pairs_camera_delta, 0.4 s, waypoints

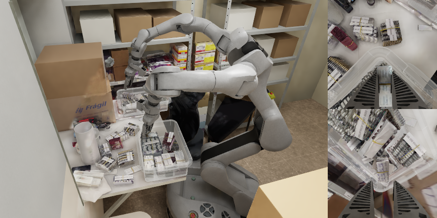R -261 -168 1583, -32 69 65, -41 52 -75, 55. L -101 140 1302, -19 72 66, 57 -47 67, 32. Camera 932, 0 -83 -56

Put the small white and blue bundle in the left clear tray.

R: position x=+0 y=+0 z=+0 rotation rx=+0.1 ry=+0.0 rz=+0.0 grip=+1 | L: position x=-1 y=+0 z=+1 rotation rx=+0.2 ry=+0.0 rz=+0.0 grip=-5
